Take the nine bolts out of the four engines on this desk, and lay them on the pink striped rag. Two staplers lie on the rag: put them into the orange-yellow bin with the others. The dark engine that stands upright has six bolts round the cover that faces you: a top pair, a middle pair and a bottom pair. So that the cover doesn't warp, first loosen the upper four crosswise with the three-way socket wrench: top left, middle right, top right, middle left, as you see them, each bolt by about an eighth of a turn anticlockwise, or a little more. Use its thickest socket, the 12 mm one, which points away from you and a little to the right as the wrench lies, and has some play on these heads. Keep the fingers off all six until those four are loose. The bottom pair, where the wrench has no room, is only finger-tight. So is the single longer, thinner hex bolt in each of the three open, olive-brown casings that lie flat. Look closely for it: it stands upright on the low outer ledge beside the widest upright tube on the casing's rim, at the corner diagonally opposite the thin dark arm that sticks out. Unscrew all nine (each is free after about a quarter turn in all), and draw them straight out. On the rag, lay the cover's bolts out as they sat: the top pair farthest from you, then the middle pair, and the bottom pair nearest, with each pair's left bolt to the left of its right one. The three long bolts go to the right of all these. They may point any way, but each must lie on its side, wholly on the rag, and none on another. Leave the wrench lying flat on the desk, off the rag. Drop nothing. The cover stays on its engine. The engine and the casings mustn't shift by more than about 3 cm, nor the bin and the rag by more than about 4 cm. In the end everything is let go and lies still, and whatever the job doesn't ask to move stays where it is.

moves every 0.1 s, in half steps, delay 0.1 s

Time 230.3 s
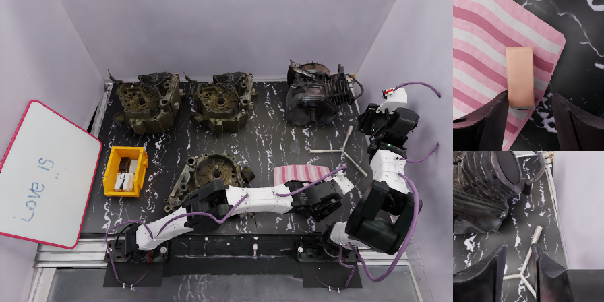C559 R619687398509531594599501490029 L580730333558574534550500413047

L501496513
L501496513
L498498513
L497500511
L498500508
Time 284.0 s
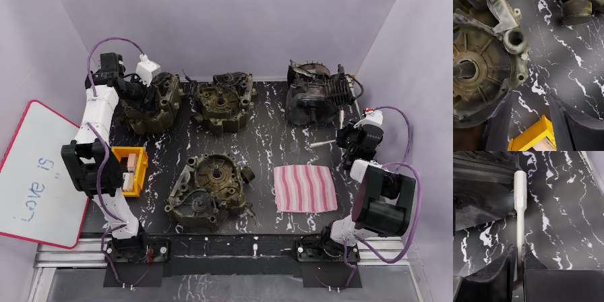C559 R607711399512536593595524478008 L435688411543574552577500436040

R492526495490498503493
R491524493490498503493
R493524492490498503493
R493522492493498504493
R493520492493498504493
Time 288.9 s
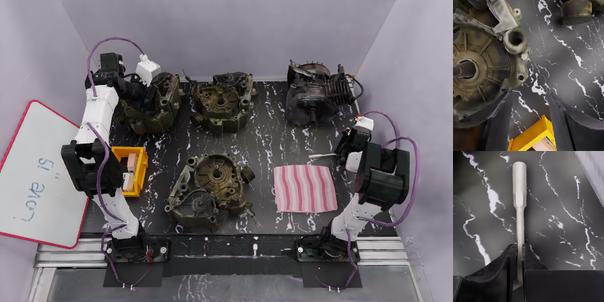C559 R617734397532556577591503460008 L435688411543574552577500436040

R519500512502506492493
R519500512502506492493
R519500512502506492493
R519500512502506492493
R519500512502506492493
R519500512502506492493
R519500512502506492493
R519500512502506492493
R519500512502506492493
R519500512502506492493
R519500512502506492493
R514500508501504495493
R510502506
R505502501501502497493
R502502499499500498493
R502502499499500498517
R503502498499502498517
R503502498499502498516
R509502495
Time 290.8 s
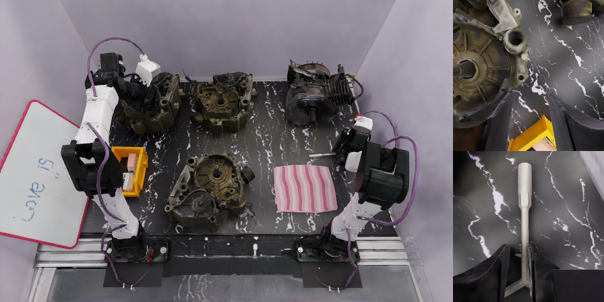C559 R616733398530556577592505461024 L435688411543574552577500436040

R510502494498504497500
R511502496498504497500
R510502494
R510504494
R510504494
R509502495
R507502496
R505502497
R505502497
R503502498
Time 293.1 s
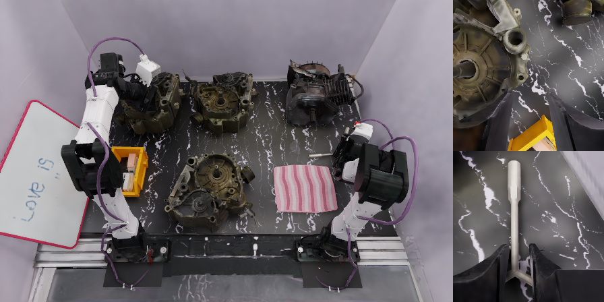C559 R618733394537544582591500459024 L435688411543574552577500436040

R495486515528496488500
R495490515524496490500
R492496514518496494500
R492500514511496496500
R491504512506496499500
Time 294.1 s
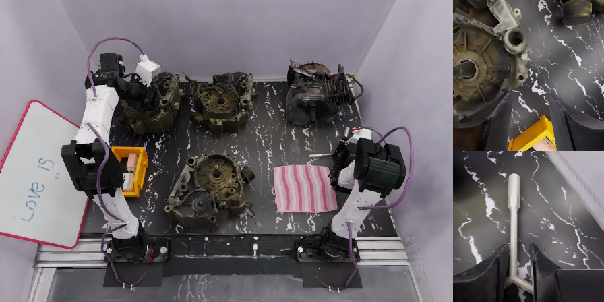C559 R618733395540531586591500458024 L435688411543574552577500436040

R491506508
R491506508
R490506506
R490506506
R491506505
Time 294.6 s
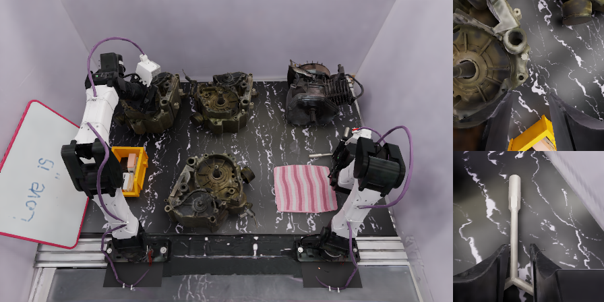C559 R618733396540530587591500458024 L435688411543574552577500436040

R493506504
R493506504
R493506504
R494506501
R496506500
R495506499
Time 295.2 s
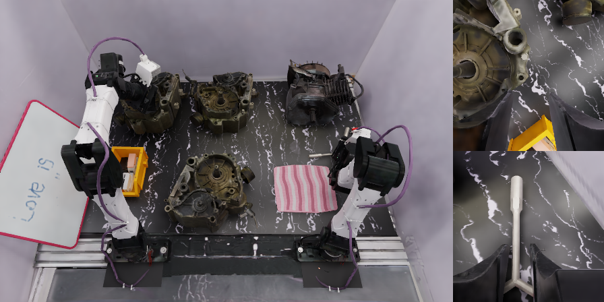C559 R618733396539530587591500459024 L435688411543574552577500436040

R495506499
R496506498
R496506498
R496506498
R496504500
R496504498
R496506498
R496506498
R496504498
R496504498498498501476
R496504498498498501476
R498506497498500501485
R501506495498502501493
R501504495498502501493
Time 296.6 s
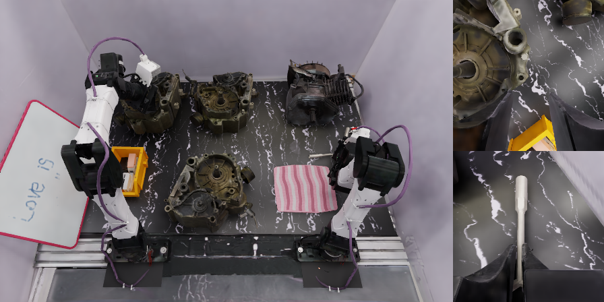C559 R617733397538530588592500460008 L435688411543574552577500436040

R501506495498502501493
R501504495
R501504495
R501504495
R501504495
R501504495
R502504496
R502504496
R502504496
R502502496
R502502496
R502502496
R502502496
R501502497
hold
R501502497
R501494495503502498493
R501486495506502499493
R501476490511500496493
R502464492515500494493
R503442482511500496493
R502420476509500495493
R486402476509502499493
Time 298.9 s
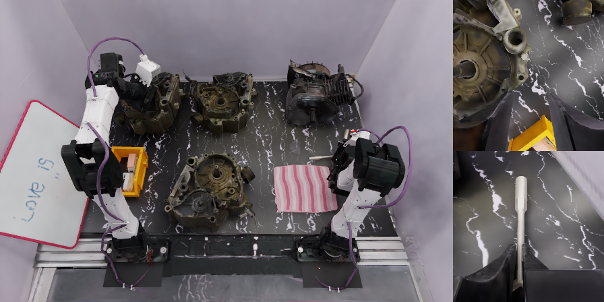C559 R615733390537534586592501461008 L435688411543574552577500436040

R475386489515506502493
R456380517525510506493
R442378536533514508493
R464384545538514505493
R476380549543518505493
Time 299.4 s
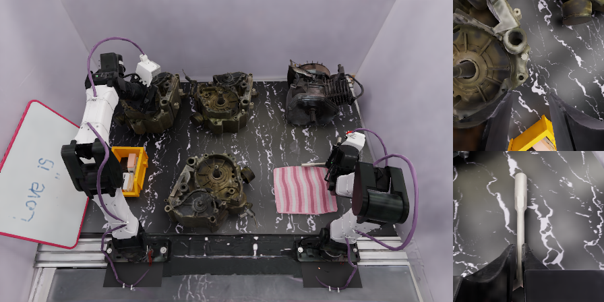C559 R603731384534546582591505459008 L435688411543574552577500436040

R481376555547520505493
R476372561547518505493
R485372565548514502493
R500372567548510499493
R507372568549508497493
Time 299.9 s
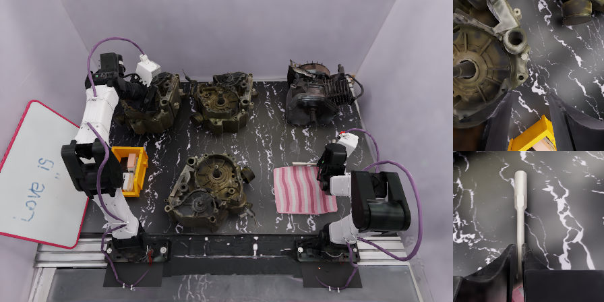C559 R599731383538549579588508453008 L435688411543574552577500436040

R509372567550506494493
R509372567550506494493
R510372568550506494493
R506374569551506496493
R497382569547506498493
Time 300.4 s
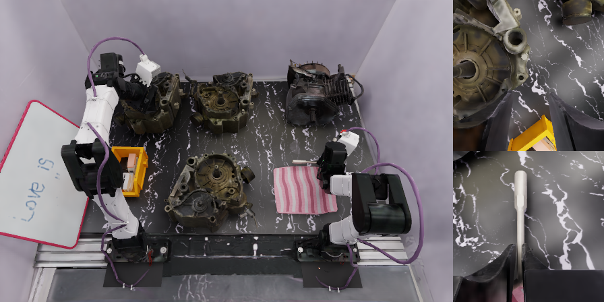C559 R599724387540543581587510451008 L435688411543574552577500436040

R488408558540504502493
R486432548533504504493
R489444541528504504493
R497448541525504504493
R502454543523502503493
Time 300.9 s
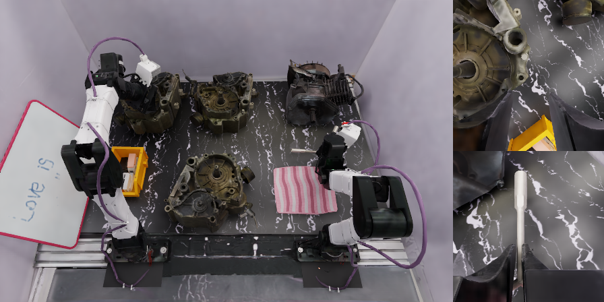C559 R597719390541538583586515451008 L435688411543574552577500436040

R505458544522502501493
R506464541521500499493
R506468538519500500493
R507466535521500499493
R504460535521500499493
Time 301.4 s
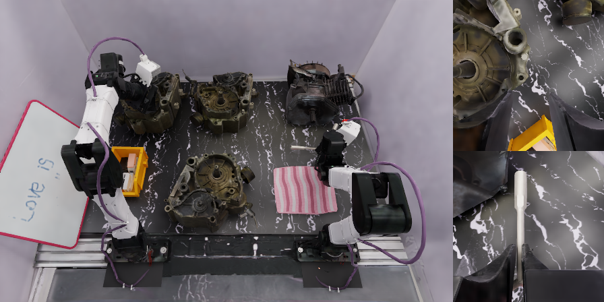C559 R597719392541539582585515450008 L435688411543574552577500436040

R503458533522500498493
R505458532522500498493
R504460530522500498493
R507460531522500498493
R504460530522500498493
R505458527522500498493
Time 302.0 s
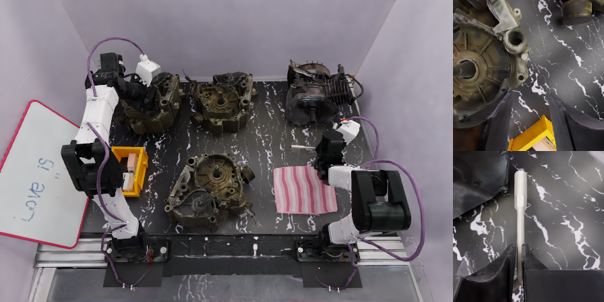C559 R597719394541538583585515450008 L435688411543574552577500436040

R503458524521500499493
R501464518518500499493
R501474513513498499493
R500484507509498499493
R499492503
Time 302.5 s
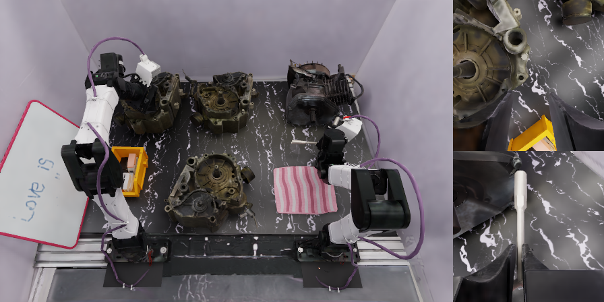C559 R598714397542531585585519451008 L435688411543574552577500436040

hold
R496504498
R496506498
R496506498
R496506498
R496506498
R498506497
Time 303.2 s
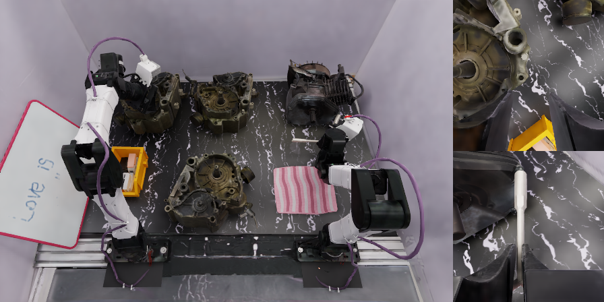C559 R598713397542529586585520452008 L435688411543574552577500436040

R498506497
R498506497
R500506496
R500506496
R501506497497500502493
R500504500
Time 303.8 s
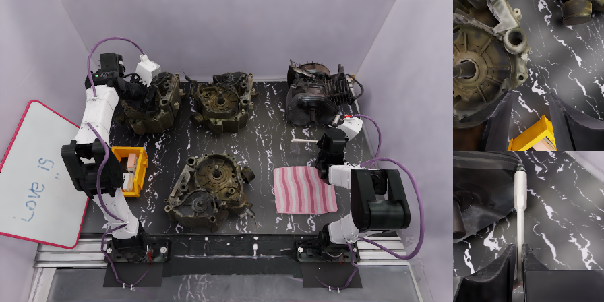C559 R598713397541530586586520452008 L435688411543574552577500436040

R501504502495500503493
R500498504495500503493
R503494510495500503493
R502486515496500505493
R504482519499500505493
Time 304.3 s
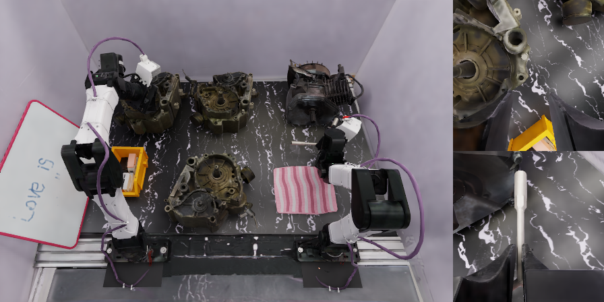C559 R597716396540535585586517452008 L435688411543574552577500436040

R503482517499500505493
R502486515499500505493
R501486513500500507493
R501486513
R502486511
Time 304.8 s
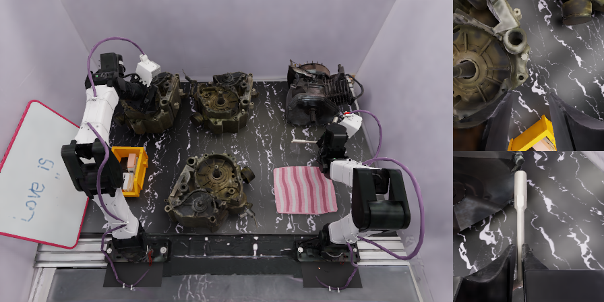C559 R597716398538539584586517452008 L435688411543574552577500436040

R502484511
R502482511
R503482512506502503493
R502482511505502501493
R502486508
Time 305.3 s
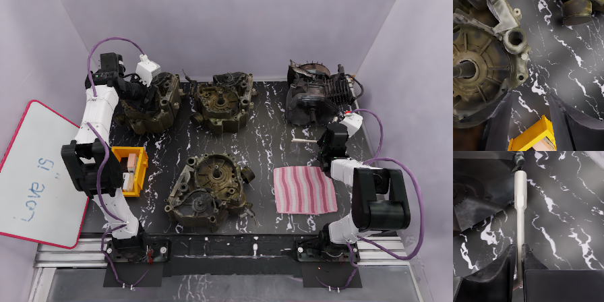C559 R598715399538539584586519452008 L435688411543574552577500436040

R500492504
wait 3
R504498500
R507498500
R510498501500502500493
R512498500
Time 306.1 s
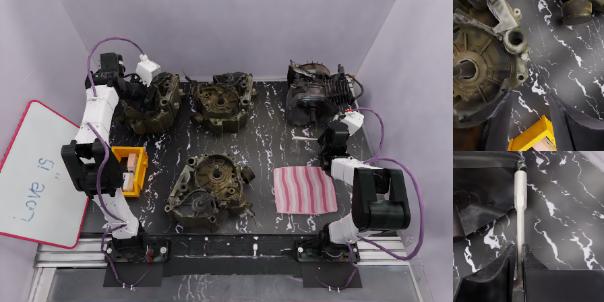C559 R598714399539538584585520452008 L435688411543574552577500436040

R510498501
R508500502500502500493
R506502503
R506502503
R506502503
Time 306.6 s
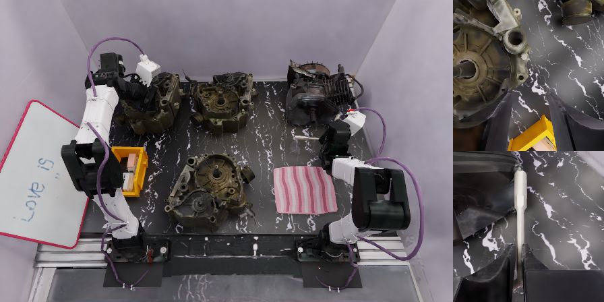C559 R599713400539538584585520451008 L435688411543574552577500436040

R506502503
R506502503
R506502503
R505502501
R505502501
R504502500
R504502500
R504500500
R504502500
R503502498
R503500498
R503500498
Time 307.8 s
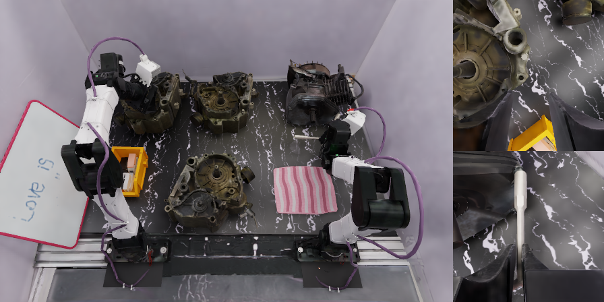C559 R599713400539538584585520451008 L435688411543574552577500436040

R503500498
R503500498
R503500498
hold
R504500500
hold
hold
R503500501
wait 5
R503500501499500498493
R504500500499498498493
R504500500
R504500500499496498493
R504500500
R506500499499494498493
R506500499502492499493
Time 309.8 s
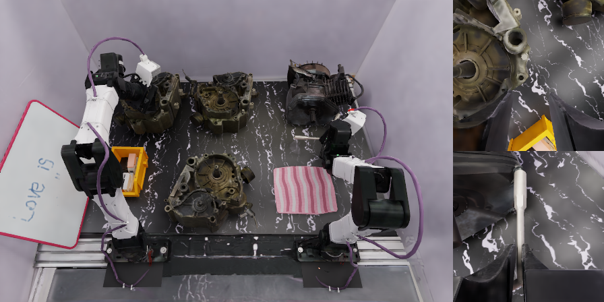C559 R600714400538539584586520452008 L435688411543574552577500436040

R506498499502492499493
R505498497502492499493
R505496497503492498493
R505496497503492498493
R505494497505492497493
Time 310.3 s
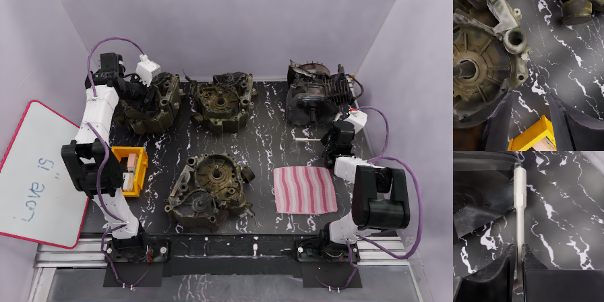C559 R600715400534540585587520456008 L435688411543574552577500436040

R505494497505492497493
R505492497505492497493
R504492495507492496493
R506492494507492496493
R504490495507492496493
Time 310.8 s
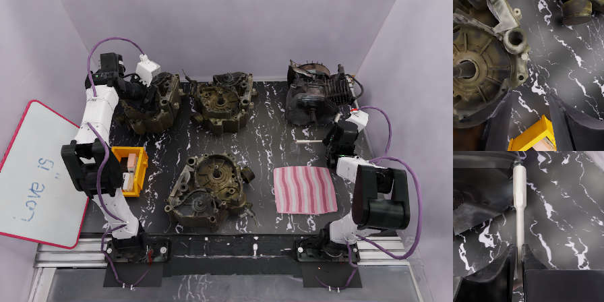C559 R601715400530542586589520459008 L435688411543574552577500436040

R504490495507492496493
R504490495509494495493
R504488495509494495493
R501488495509494495493
R501488495510494497493
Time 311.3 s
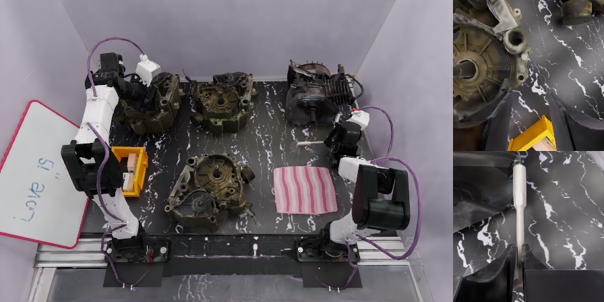C559 R602715399527542587590520462008 L435688411543574552577500436040

R501488495510494497493
R501488495510496497493
R500488496510498497493
R500488496510498497493
R500488496510498497493
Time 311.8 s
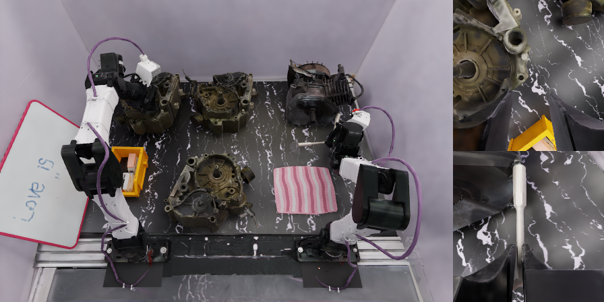C559 R602716399526542587591520464008 L435688411543574552577500436040

R500488496510498497493
R498488497507500496493
R499486498505500497493
R499486498
R499486498
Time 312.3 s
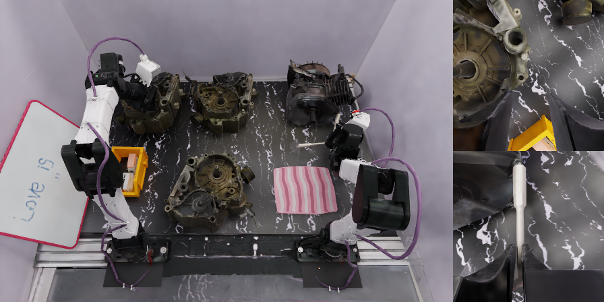C559 R602716399525540588591520465008 L435688411543574552577500436040

R499488498
R500488500
R498490501
R499492503
R499494503
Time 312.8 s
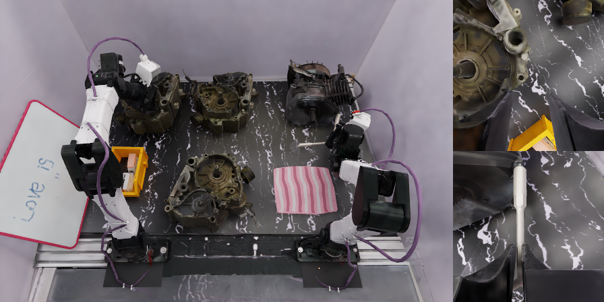C559 R602715398526539588591520465008 L435688411543574552577500436040

R499496503
R499498503
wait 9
R499498503
R499498503
R500498504
R500498504
R500498504
R500498504
R500496507
R500498507
R500498507
R500498507
R500498507
R500496507
R500498507
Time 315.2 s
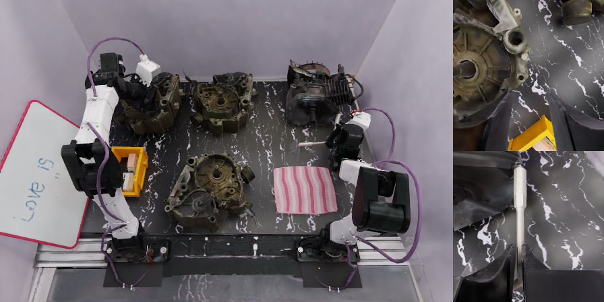C559 R602714398526539588591519464008 L435688411543574552577500436040

R500496507
R501498506
R500498504
hold
hold
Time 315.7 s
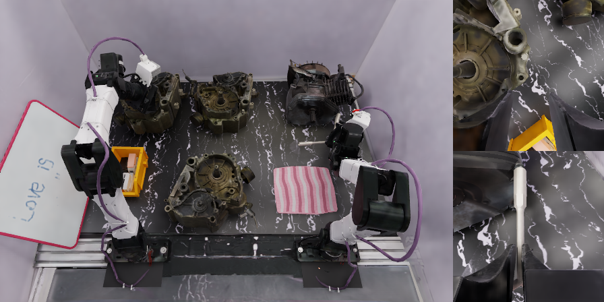C559 R602714399526540588591519464008 L435688411543574552577500436040

hold
R501498502502498499493
R501498502501496497493
R503500501500494496493
R503500501499492494493
R503500501498492492493
R503500501496490493493
R503500501495490491493
R503500501495490491493
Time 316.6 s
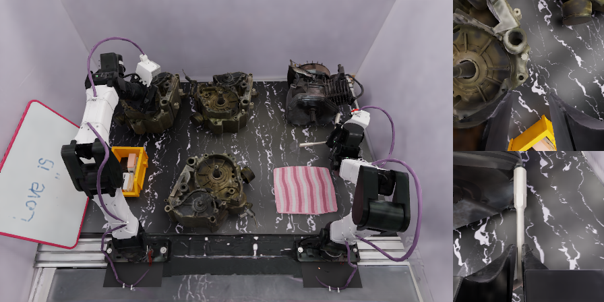C559 R603714399525540588593515467008 L435688411543574552577500436040

R503500501494492490493
R500500500494492490493
R500500500492492491493
R500500500491492489493
R500500500491494489493
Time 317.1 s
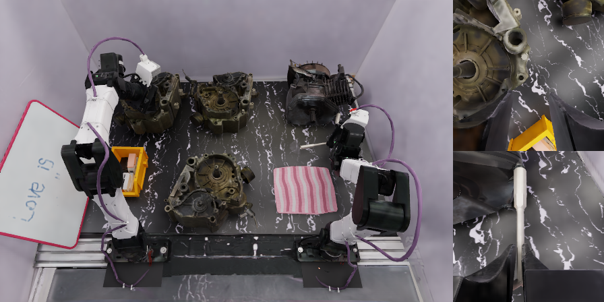C559 R603715399525540588595509469008 L435688411543574552577500436040

R498500501491494489493
R498498501490496487493
R498498501489496486493
R498498501490498483493
R498498501490498483493
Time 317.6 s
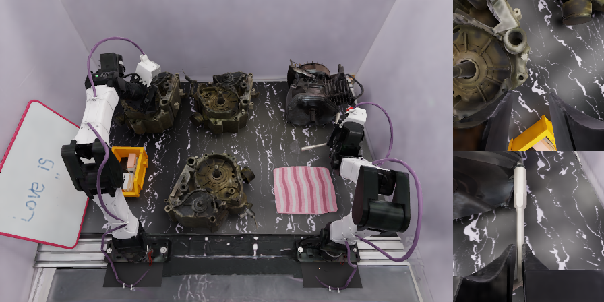C559 R604715399526541587596501471008 L435688411543574552577500436040

R498498501490498483493
R497498499490498483493
R497498499490498483493
R496498500489498481493
R496500500489498481493
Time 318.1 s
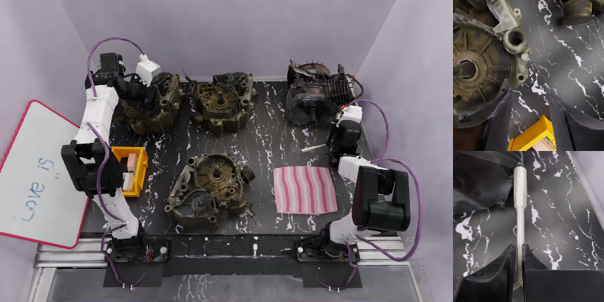C559 R604714399530542586595491471008 L435688411543574552577500436040

R496500500489498481493
R496500500489498481493
R496500500489498481493
R496500500488498479493
R496500500490498478493
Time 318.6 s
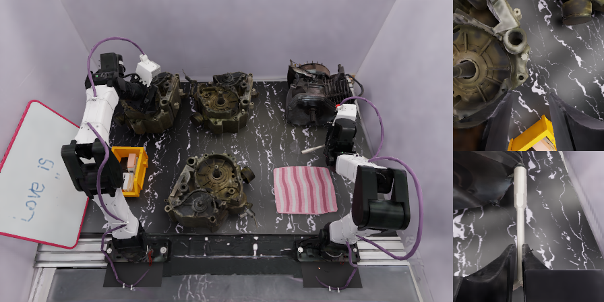C559 R604714399534542584594480472008 L435688411543574552577500436040

R496500500490498478493
R496500500489498481493
R496500500489498481493
R496500500489498481493
R496500500489496481493
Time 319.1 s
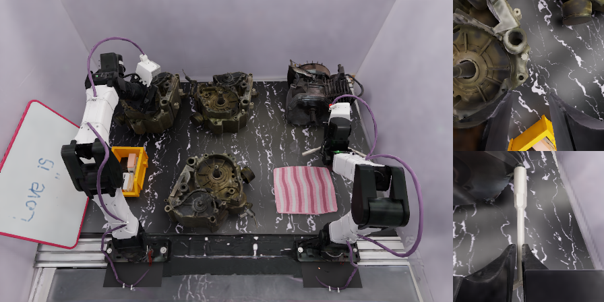C559 R604714399539542582591468473008 L435688411543574552577500436040

R496500500489496481493
R496500500489496481493
R496500500489496481493
R496502500489496481493
R494502501489496481493
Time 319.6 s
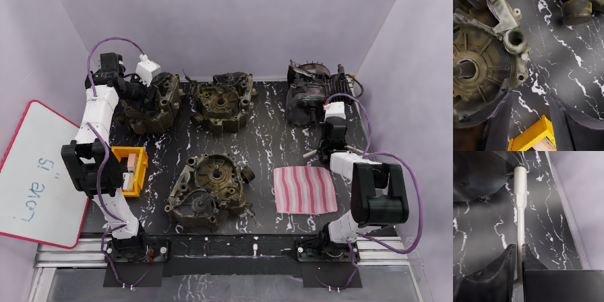C559 R604714399543541581587457476008 L435688411543574552577500436040

R494502501489496481493
R494502501489496481493
R494502501489496481493
R494502501489496481493
R494502501489496481493
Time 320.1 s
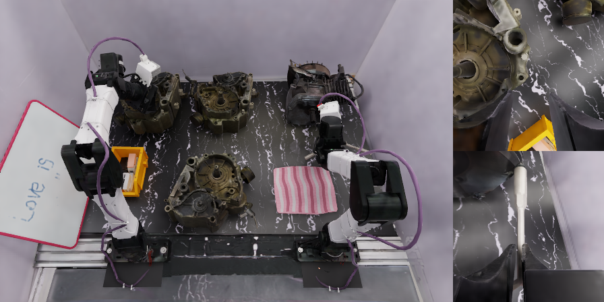C559 R604713399547540579582447478008 L435688411543574552577500436040

R494502501489496481493
R496502500489496481493
R494502501488494479493
R494502501488494479493
R494502501488494479493
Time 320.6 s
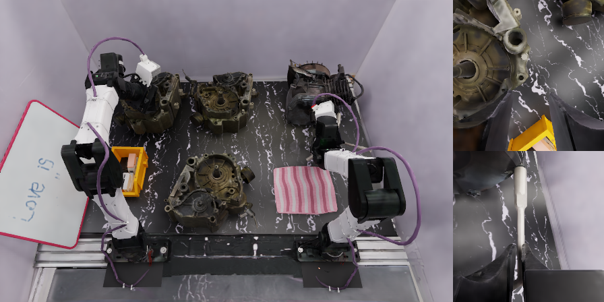C559 R604713399551538578576438481008 L435688411543574552577500436040

R494502501488494479493
R494504501488494479493
R494504501489496486493
R494504501492496491493
R494504501492496495493
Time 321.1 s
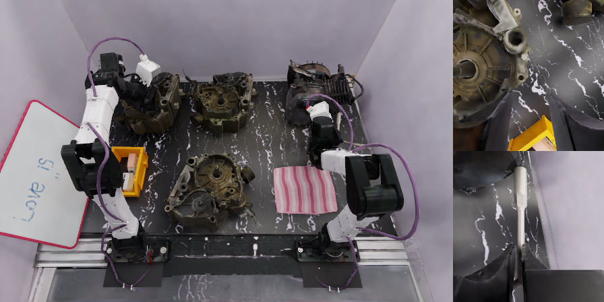C559 R604713399554535577569430484008 L435688411543574552577500436040

R494506501494496497493
R494506501495496499493
R494506501495496499493
R494506501495496499493
R494506501495496499493
R494506501495496499493
R494506501495496499493
R494506501495496499493
R494506501495496499493
R494506501495496499493
R496506500496492500493
R499508498494490501493
R501508497495486503493
R502508496497484506493
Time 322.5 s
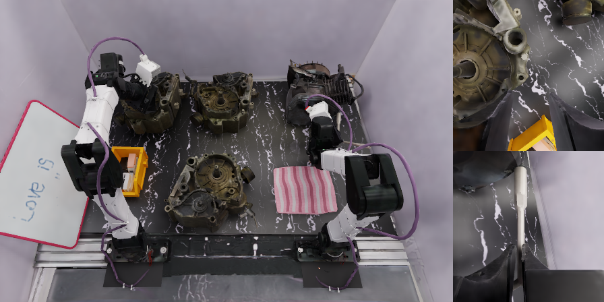C559 R604713399554535576569429485008 L435688411543574552577500436040

R504508495496482509493
R501506495500480512493
R499502494501480513493
R497502495502478515493
R496502493503478517493
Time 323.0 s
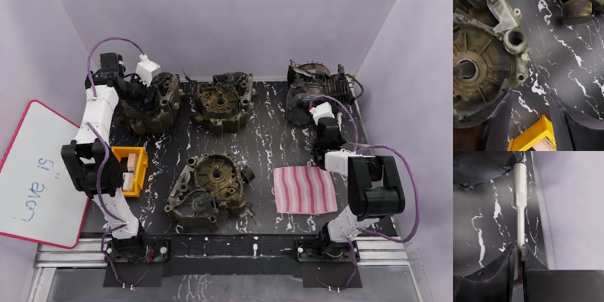C559 R607714399548539579573432489008 L435688411543574552577500436040

R496502493505478520493
R493502492505480520493
R490502492508482521493
R487502489506486518493
R486500488506488515493
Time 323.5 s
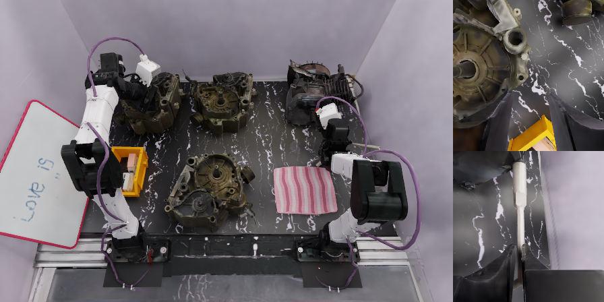C559 R609714398540541582578438492008 L435688411543574552577500436040

R485500486505490513493
R484500481504490511493
R482500478504490511493
R483500475503490510493
R478500471502492508493
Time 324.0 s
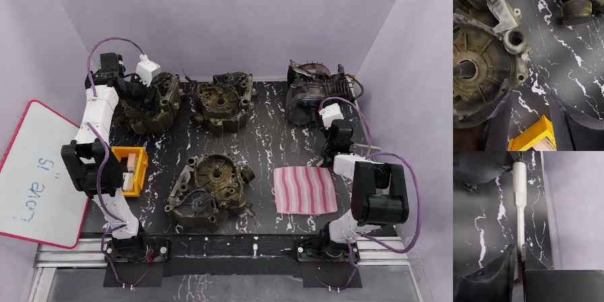C559 R609714398537541583581441493008 L435688411543574552577500436040

R474498469501492506493
R475498470501494506493
R471498471500494504493
R469500467500494504493
R468500466500496504493
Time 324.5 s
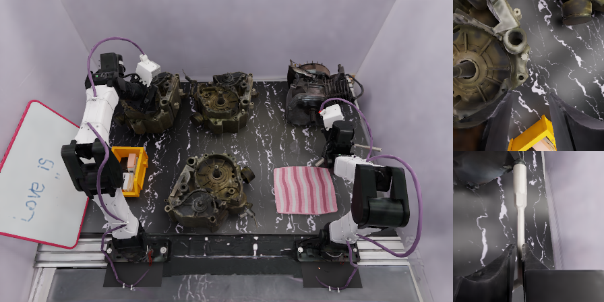C559 R608713397536540584581442493008 L435688411543574552577500436040

R468500466
R467520468491494505493
R467554464478490506493
R470572462472490507493
R470574462471488506493
